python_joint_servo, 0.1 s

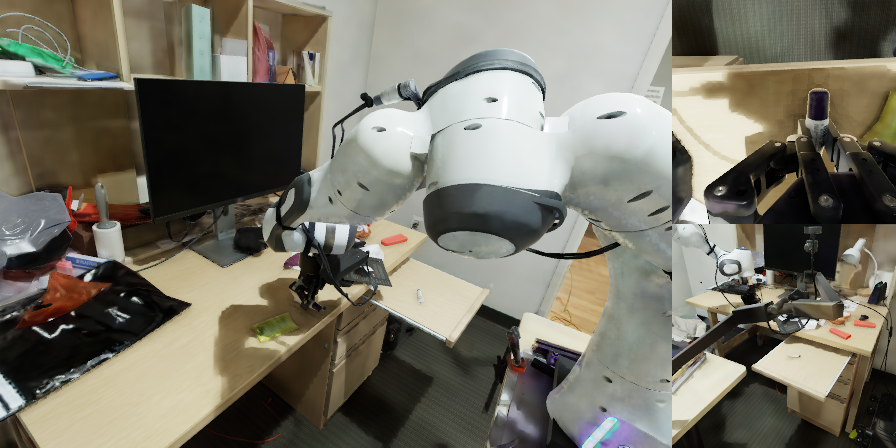R joints 51 64 -52 -110 77 136 -41, 601 -25 21, 8 -1 -100, 8 100 -1, 17. Camera 178 585 590, 47 -78 -42, -83 -55 10
arm.servo_j([0.884, 1.123, -0.911, -1.916, 1.349, 2.373, -0.717])
arm.gripper.move(0.017)

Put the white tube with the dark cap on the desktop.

arm.servo_j([0.860, 1.136, -0.903, -1.889, 1.352, 2.367, -0.740])
arm.gripper.move(0.000)
